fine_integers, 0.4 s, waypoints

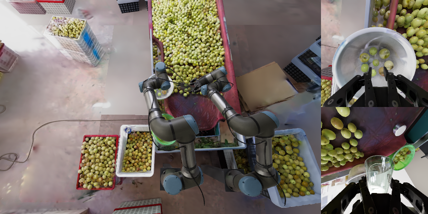R 724 95 234, -31 78 -54, -94 -17 29, 62. L 774 342 193, 0 0 -100, 22 -98 0, 40. Camera 205 330 1432, 28 1 -96, 2 -100 0
72385,9469,23386,-17582,17220,12216,6170,77377,34230,19304,31213,3499,26,4038

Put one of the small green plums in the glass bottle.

72385,9469,23378,-17579,17221,12214,2097,77614,34537,16797,31134,4185,56,3995
